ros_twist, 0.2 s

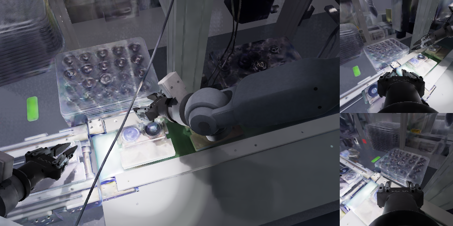R 580 26 84, 64 37 -67, 50 -87 0, 57. L 486 231 110, 62 -50 -61, -63 -78 0, 21. Camera 120 76 778, 50 -15 -85, -28 -96 0

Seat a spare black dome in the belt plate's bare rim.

right_twist: {linear: {x: 0.125, y: 0.075, z: -0.031}, angular: {x: -0.02, y: 0.06, z: -0.13}}
right_gripper: {position: 0.056}
left_twist: {linear: {x: -0.041, y: -0.086, z: -0.032}, angular: {x: 0.04, y: 0.00, z: -0.41}}
left_gripper: {position: 0.020}
